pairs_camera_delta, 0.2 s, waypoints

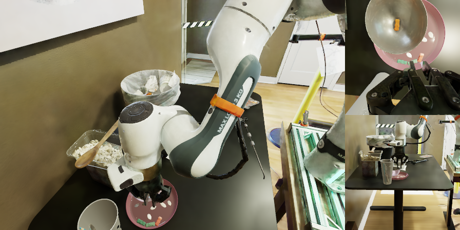R -70 272 545, 0 82 57, 97 13 -19, 23. Camera 642, -4 -80 -60

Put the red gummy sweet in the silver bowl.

position x=+7 y=+12 z=-3 rotation rx=+0.5 ry=+1.1 rz=-1.6 grip=+1
